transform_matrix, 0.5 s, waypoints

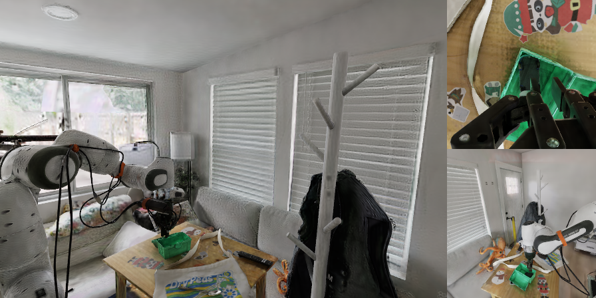R 478 158 101, -1 -1 -100, -32 95 -1, 20. Camera -49 -738 623, 70 71 -13, 71 -70 2
matrix: -0.947 -0.322 -0.010 0.478 -0.321 0.947 -0.011 0.158 0.013 -0.007 -1.000 0.101; gripper: 0.020

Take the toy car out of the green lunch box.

matrix: -0.940 -0.341 -0.027 0.505 -0.342 0.939 0.043 0.157 0.010 0.049 -0.999 0.086; gripper: 0.038
